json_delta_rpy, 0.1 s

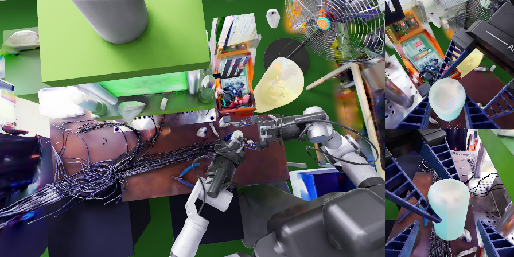R 399 105 328, 22 91 -36, 97 -24 0, 75. L 402 118 357, 50 -68 -54, -80 -60 0, 41. Camera 407 302 1316, 10 -4 -99, -39 -92 0

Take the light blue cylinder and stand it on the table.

{"right": {"position": {"x": 0.3, "y": 2.8, "z": -0.5}, "rotation": {"roll": 0.1, "pitch": 0.0, "yaw": 0.1}, "grip": 0.72}, "left": {"grip": 0.00}}
